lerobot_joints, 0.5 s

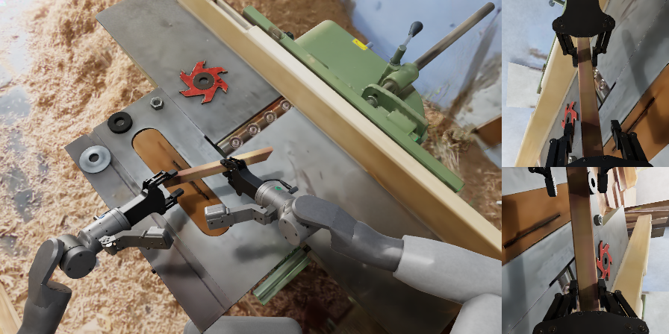R joints 80 39 -95 -106 8 28 9, 517 51 124, 64 63 -45, 48 13 87, 25. L joints 5 49 2 -117 12 -6 -33, 474 166 124, 71 -66 -26, -48 -17 -86, 49. Camera 168 0 878, 42 -1 -91, 2 -100 2
{"right_j1.pos": 79.7, "right_j2.pos": 39.1, "right_j3.pos": -95.2, "right_j4.pos": -106.3, "right_j5.pos": 8.3, "right_j6.pos": 28.2, "right_j7.pos": 9.3, "right_grip.pos": 35, "left_j1.pos": 4.9, "left_j2.pos": 48.8, "left_j3.pos": 2.4, "left_j4.pos": -117.0, "left_j5.pos": 11.9, "left_j6.pos": -6.4, "left_j7.pos": -33.5, "left_grip.pos": 68}

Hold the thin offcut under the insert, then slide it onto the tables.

{"right_j1.pos": 79.7, "right_j2.pos": 39.1, "right_j3.pos": -95.2, "right_j4.pos": -106.3, "right_j5.pos": 8.3, "right_j6.pos": 28.3, "right_j7.pos": 9.3, "right_grip.pos": 0, "left_j1.pos": 2.2, "left_j2.pos": 47.8, "left_j3.pos": 4.6, "left_j4.pos": -115.6, "left_j5.pos": 12.9, "left_j6.pos": -6.0, "left_j7.pos": -33.6, "left_grip.pos": 0}
